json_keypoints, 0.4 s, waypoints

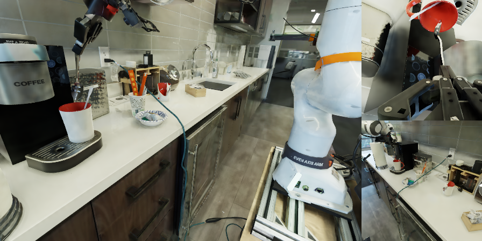R 611 365 324, 47 34 -82, -62 78 -3, 3. Camera 80 646 351, 49 -78 -40, -83 -55 5
{"arm": {"points": [555.2, 323.9, 422.4, 618.3, 355.6, 324.7, 603.9, 373.5, 323.9]}}

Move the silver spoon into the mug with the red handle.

{"arm": {"points": [555.8, 334.8, 423.1, 617.6, 368.8, 325.5, 604.8, 384.5, 325.0]}}
